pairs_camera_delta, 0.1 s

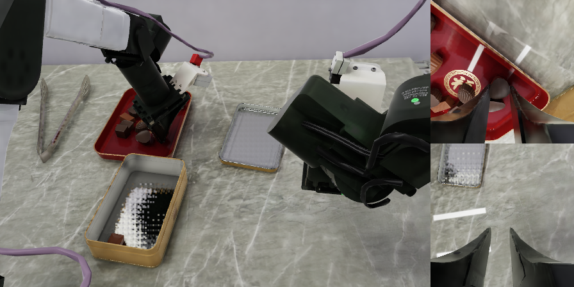R 159 36 512, 14 -12 98, 99 8 -13, 27. L -115 -26 754, 31 57 76, 53 56 -63, 31. Camera 516, -2 -73 -68

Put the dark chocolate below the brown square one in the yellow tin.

R: position x=+0 y=+0 z=+0 rotation rx=+0.1 ry=+0.1 rz=+0.0 grip=-1 | L: position x=+0 y=-2 z=-3 rotation rx=+0.4 ry=+0.2 rz=+0.0 grip=-7
